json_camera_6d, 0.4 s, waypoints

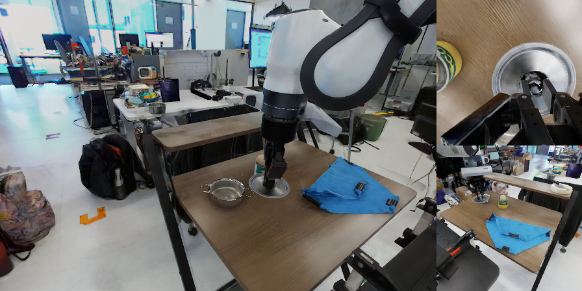R 125 81 524, -3 89 46, -9 46 -89, 18. Camera 382, 4 -90 -43
{"arm": {"position": [0.125, 0.081, 0.524], "rotation": [0.996, 0.068, -0.061, -0.086, 0.457, -0.885], "gripper": 0.018}}

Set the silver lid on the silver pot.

{"arm": {"position": [0.028, 0.066, 0.556], "rotation": [0.996, 0.060, -0.063, -0.083, 0.422, -0.903], "gripper": 0.000}}
